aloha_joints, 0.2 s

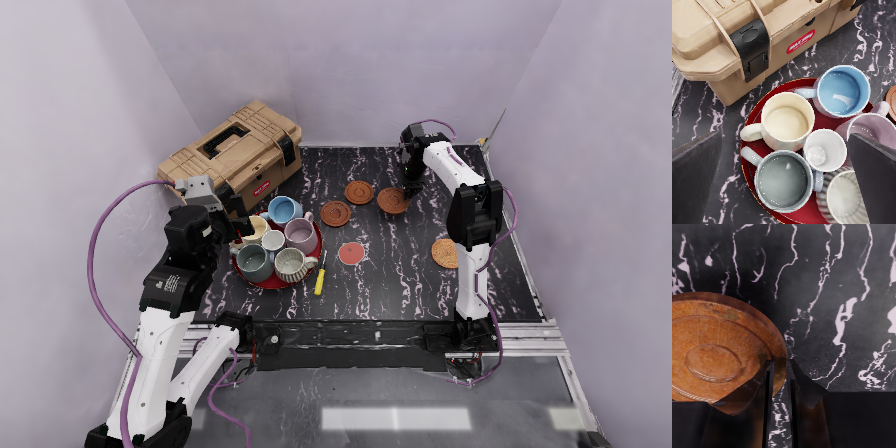R joints 13 131 117 -63 0 6, 455 -203 69, 23 4 -97, 11 -99 -2, 11. L joints -12 38 57 -41 -20 -11, 235 304 287, 92 15 -36, 18 -98 5, 92. Camera -126 23 852, 51 2 -86, 0 -100 -3
[-0.209, 0.669, 0.987, -0.709, -0.346, -0.196, 1.00, 0.223, 2.285, 2.038, -1.096, 0.008, 0.109, 0.12]

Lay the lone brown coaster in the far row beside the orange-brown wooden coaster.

[-0.209, 0.669, 0.987, -0.709, -0.346, -0.196, 1.00, 0.207, 2.388, 2.168, -1.169, 0.024, 0.152, 0.00]
